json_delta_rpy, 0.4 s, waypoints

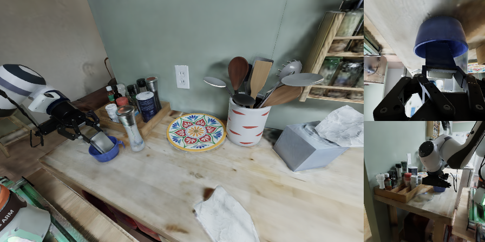R 298 33 97, 3 -79 -61, 100 5 -2, 53. Camera 104 -494 448, 68 43 -59, 48 -87 -8

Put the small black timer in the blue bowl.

{"arm": {"position": {"x": 3.8, "y": 6.5, "z": -10.9}, "rotation": {"roll": 1.6, "pitch": -0.2, "yaw": 0.0}, "grip": 0.77}}
